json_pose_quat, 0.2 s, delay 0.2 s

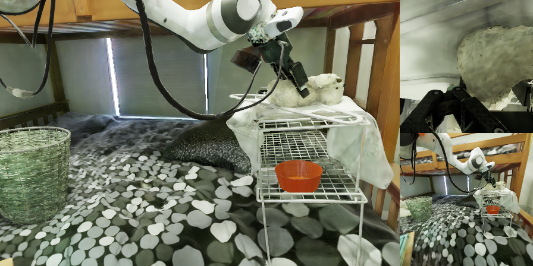R 826 -11 418, 52 -18 -84, 43 90 7, 59. Camera 208 -476 541, 52 80 -30, 83 -55 -5
{"arm": {"position": [0.826, -0.011, 0.418], "rotation": [0.284, 0.220, 0.933, -0.029], "gripper": 0.059}}

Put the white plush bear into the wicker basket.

{"arm": {"position": [0.810, 0.003, 0.464], "rotation": [0.282, 0.220, 0.934, -0.027], "gripper": 0.018}}
